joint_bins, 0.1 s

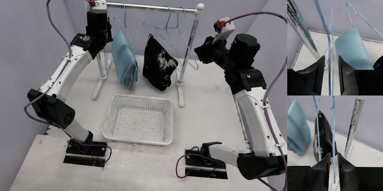R joints 13 66 81 -24 -15 -4, 347 -183 424, 88 46 -14, 47 -88 4, 14. L joints -17 88 99 -29 -28 -8, 447 246 392, 94 21 -28, 21 -98 -2, 25. Camera -191 10 846, 55 3 -83, 9 -100 2

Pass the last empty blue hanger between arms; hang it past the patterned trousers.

128 128 128 128 128 128 35 128 128 128 128 128 128 59
